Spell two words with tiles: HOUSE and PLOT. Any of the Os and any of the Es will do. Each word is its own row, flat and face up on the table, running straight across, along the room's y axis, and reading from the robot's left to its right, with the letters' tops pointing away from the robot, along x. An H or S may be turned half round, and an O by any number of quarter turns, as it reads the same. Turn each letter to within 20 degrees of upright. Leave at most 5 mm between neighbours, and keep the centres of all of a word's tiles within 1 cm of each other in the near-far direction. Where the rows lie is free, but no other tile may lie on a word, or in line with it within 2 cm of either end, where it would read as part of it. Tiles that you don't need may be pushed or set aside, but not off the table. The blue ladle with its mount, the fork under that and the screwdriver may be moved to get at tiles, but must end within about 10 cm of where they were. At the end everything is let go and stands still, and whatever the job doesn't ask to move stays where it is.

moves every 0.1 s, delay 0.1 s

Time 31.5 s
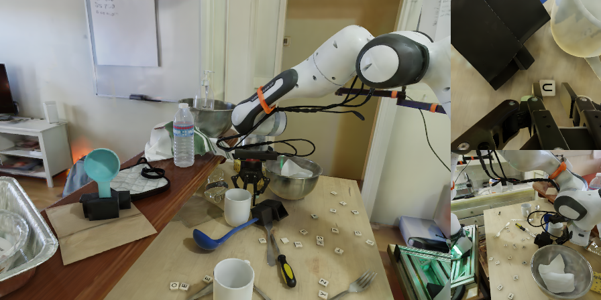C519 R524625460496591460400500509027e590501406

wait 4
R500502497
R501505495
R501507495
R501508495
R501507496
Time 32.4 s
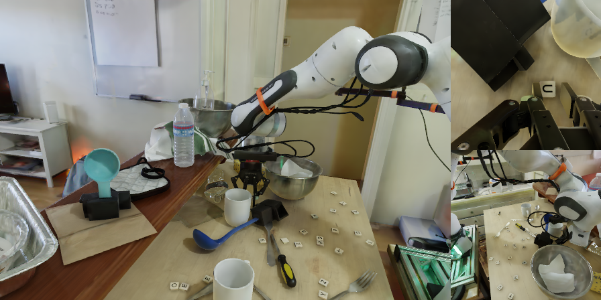C519 R524626459497591459400501509027e589502406

R501506497
R500504498
R500502499
hold
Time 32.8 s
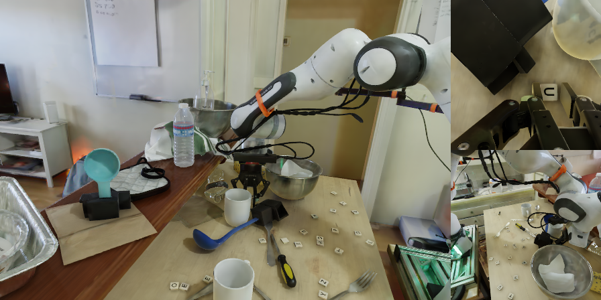C519 R524628458497591459400501509027e589502406

hold
hold
R501501499
R502501498
R502501498
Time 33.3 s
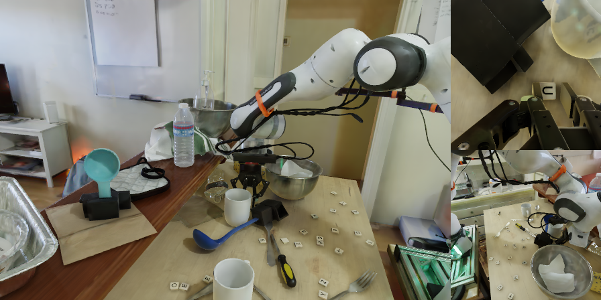C519 R524628459497591460400501509027e589502406

R502500498
R502499498
R501498498
R501498499
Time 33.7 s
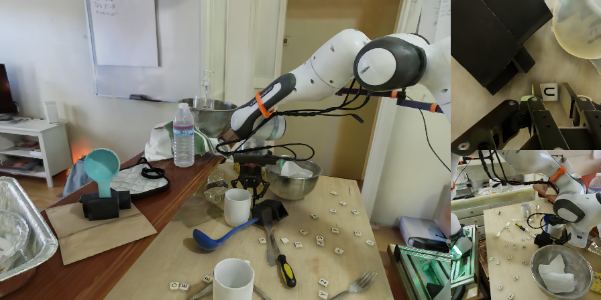C519 R524628458497591460400501509027e589502406

R501497499
R501497499
R501497498
R501497499
R500498499
R500499500500500501479
R500500500500500500479
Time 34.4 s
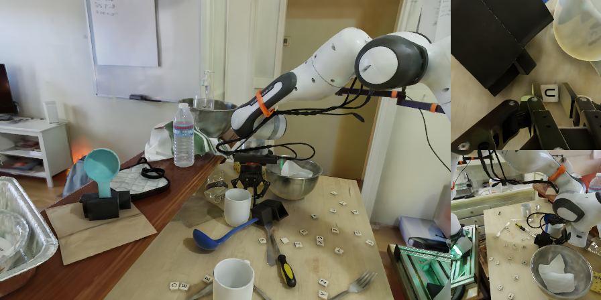C519 R524628458497591460400500509024e589502406

R500501500500500500483
R500501500500500500490
R500494504500500500490
R500488508500500500490
R503467513
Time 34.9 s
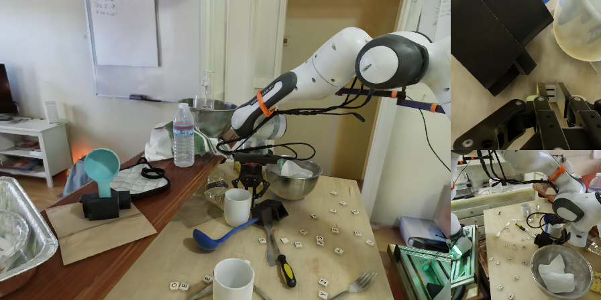C519 R524627459496592460400500509017e590501405

R505449515499501500490
R512435502499502499490
R517429488499503499490
R529441467499504498490
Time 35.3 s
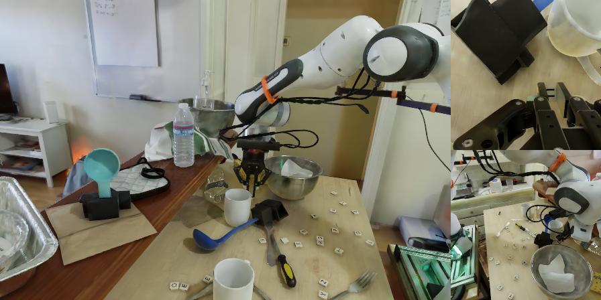C519 R525612461493592460401497510017e595494402

R540455450499506497490
R553475441499507496490
R561488440500508495490
R569497449501508496490
